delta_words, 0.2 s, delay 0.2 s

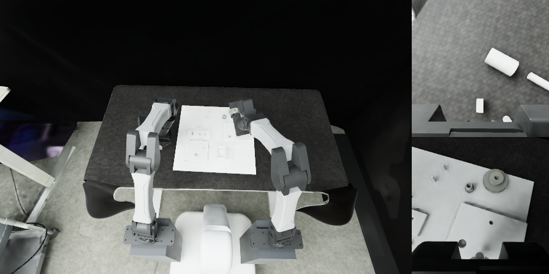R 153 900 570, -14 83 54, 97 0 25, 14. L -203 918 530, -45 88 -12, -25 0 97, 35. Camera 969, 0 85 52, 100 1 0

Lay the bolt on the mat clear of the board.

R right 60 up 25 near 11 tipaway 2 cw 7 close 14 L right 0 close 1
